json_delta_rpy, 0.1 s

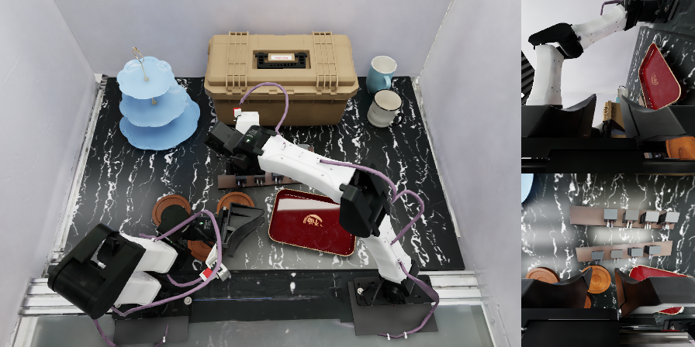R 325 61 120, 58 -4 -82, -3 -100 2, 47. L 146 39 177, -16 -99 6, -2 -6 -100, 48. Camera -164 50 946, 49 -3 -87, -5 -100 0

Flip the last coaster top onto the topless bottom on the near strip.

{"right": {"position": {"x": -0.2, "y": -0.5, "z": -0.1}, "rotation": {"roll": -0.1, "pitch": 0.1, "yaw": 0.0}}, "left": {"grip": 0.54}}
